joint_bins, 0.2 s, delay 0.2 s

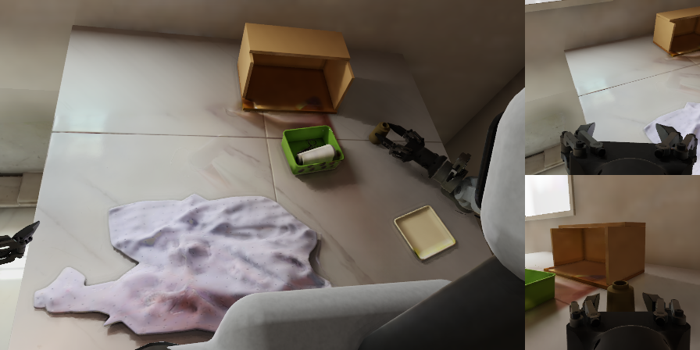R joints 6 29 -94 47 117 42 -56, 641 -425 51, 78 61 -13, 62 -79 0, 65. L joints 135 -48 -113 -123 -53 34 48, 298 447 227, 75 -31 -58, -39 -92 -1, 89. Camera -12 202 857, 51 -24 -83, -12 -97 21

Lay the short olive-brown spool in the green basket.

128 128 128 128 128 128 128 189 128 128 128 128 128 128 128 255
